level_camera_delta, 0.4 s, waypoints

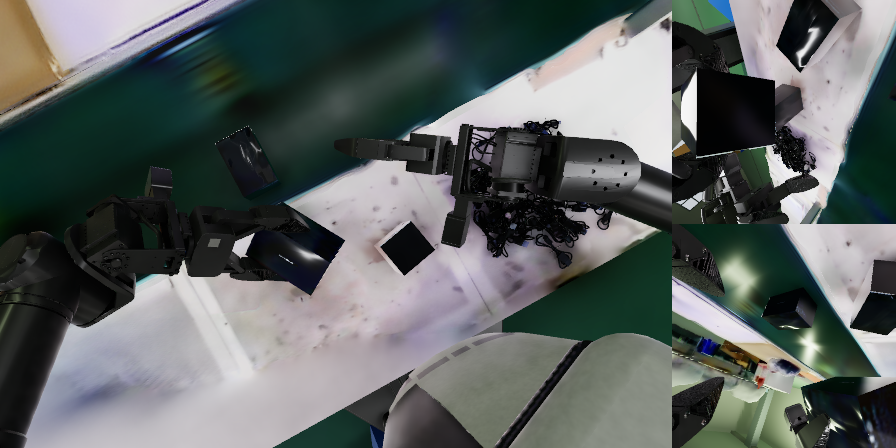R 12 691 153, -90 39 19, -43 -88 -20, 92. L -57 660 -10, 82 57 -5, 42 -54 73, 68. Camera 890, 0 100 4, 100 0 0

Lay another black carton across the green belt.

R488467426505477499500 L500500501500500500493
